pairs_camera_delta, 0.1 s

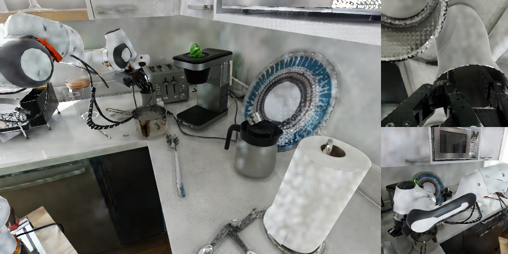R -218 -171 1069, 29 64 71, -71 -35 62, 36. Camera 548, -3 -85 -52

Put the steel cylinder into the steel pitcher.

position x=-1 y=+2 z=-3 rotation rx=+0.1 ry=+0.2 rz=+0.2 grip=+11
